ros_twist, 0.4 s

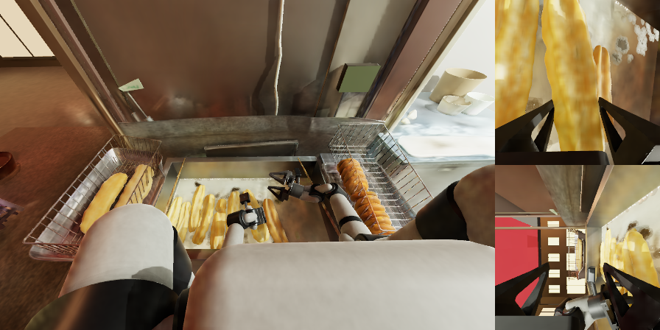R 519 -35 244, 44 90 0, -1 0 -100, 90. L 433 36 85, 45 -25 -86, 12 -93 34, 68. Base. Camera 63 63 841, 68 0 -73, -1 -100 -2

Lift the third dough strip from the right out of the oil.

right_twist: {linear: {x: 0.000, y: 0.000, z: 0.000}, angular: {x: 0.00, y: 0.00, z: 0.00}}
right_gripper: {position: 0.090}
left_twist: {linear: {x: 0.012, y: -0.003, z: 0.113}, angular: {x: -0.68, y: -0.02, z: -0.07}}
left_gripper: {position: 0.067}
cmd_vel: {linear: {x: 0.000, y: 0.000}, angular: {z: 0.000}}
